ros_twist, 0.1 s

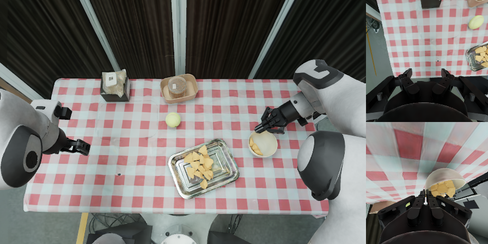R 516 -274 62, -37 67 -64, -93 -33 19, 4. L 306 361 247, 0 0 -100, 5 -100 0, 84. Camera 177 -2 897, 37 5 -93, 11 -99 -1

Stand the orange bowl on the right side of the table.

right_twist: {linear: {x: 0.000, y: 0.000, z: 0.000}, angular: {x: 0.00, y: 0.00, z: 0.00}}
right_gripper: {position: 0.000}
left_twist: {linear: {x: 0.000, y: 0.000, z: 0.000}, angular: {x: 0.00, y: 0.00, z: 0.00}}
left_gripper: {position: 0.084}
